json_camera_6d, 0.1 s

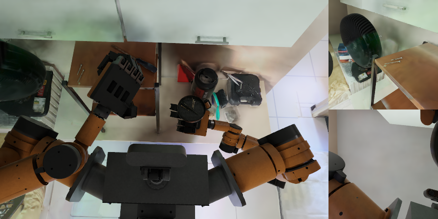R 138 1 1022, 21 -24 -95, 85 -44 30, 97, tips -88 -55 162, -147 -173 141, -118 -189 143, -37 -91 43, -19 -109 35. L -168 -121 820, -50 -31 81, 10 -95 -30, 55, tips -95 73 150, -107 130 152, -82 147 151, -37 91 42, -19 109 35. Camera 1515, 2 -36 -93
{"right": {"position": [0.138, 0.001, 1.022], "rotation": [0.491, 0.864, -0.112, 0.845, -0.441, 0.302], "gripper": 0.097, "thumb": [-0.088, -0.055, 0.162], "index": [-0.147, -0.173, 0.141], "middle": [-0.118, -0.189, 0.143], "ring": [-0.037, -0.091, 0.043], "little": [-0.019, -0.109, 0.035]}, "left": {"position": [-0.168, -0.121, 0.820], "rotation": [-0.863, 0.068, -0.501, 0.098, -0.950, -0.298], "gripper": 0.055, "thumb": [-0.095, 0.073, 0.150], "index": [-0.107, 0.130, 0.152], "middle": [-0.082, 0.147, 0.151], "ring": [-0.037, 0.091, 0.042], "little": [-0.019, 0.109, 0.035]}}

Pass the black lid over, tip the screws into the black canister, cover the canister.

{"right": {"position": [0.166, -0.027, 1.071], "rotation": [0.422, 0.898, -0.128, 0.884, -0.375, 0.279], "gripper": 0.095, "thumb": [-0.088, -0.055, 0.162], "index": [-0.147, -0.173, 0.141], "middle": [-0.118, -0.189, 0.143], "ring": [-0.038, -0.091, 0.042], "little": [-0.019, -0.109, 0.035]}, "left": {"position": [-0.159, -0.145, 0.827], "rotation": [-0.813, 0.074, -0.578, 0.225, -0.875, -0.429], "gripper": 0.055, "thumb": [-0.094, 0.073, 0.150], "index": [-0.108, 0.131, 0.152], "middle": [-0.082, 0.147, 0.151], "ring": [-0.037, 0.091, 0.043], "little": [-0.019, 0.109, 0.034]}}
